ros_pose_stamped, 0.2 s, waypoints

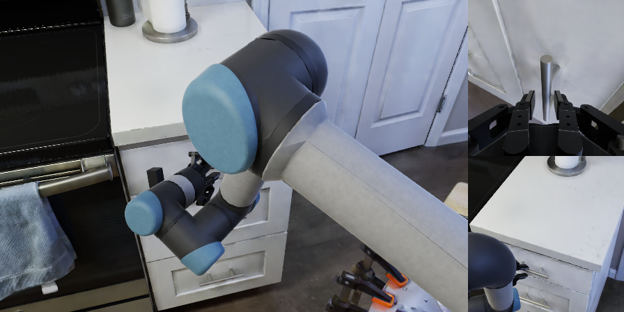R 649 -146 -133, 10 -92 -37, 34 -32 88, 26. Camera 199 470 584, 40 -63 -66, -85 -53 0
pose: {position: {x: 0.6486, y: -0.1464, z: -0.1333}, orientation: {x: 0.811, y: 0.173, z: -0.057, w: 0.557}}
gripper: {position: 0.0259}

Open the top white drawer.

pose: {position: {x: 0.6489, y: -0.1564, z: -0.1357}, orientation: {x: 0.811, y: 0.169, z: -0.059, w: 0.556}}
gripper: {position: 0.0168}
